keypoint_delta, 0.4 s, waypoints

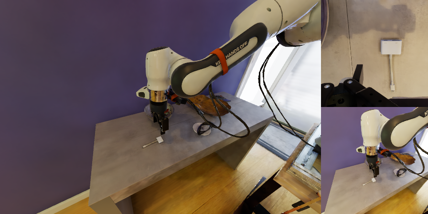R -11 364 382, -1 100 1, 41 1 -91, 87. Camera 458, 0 54 84, 100 1 0

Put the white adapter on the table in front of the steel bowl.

R503494499504500494500498503
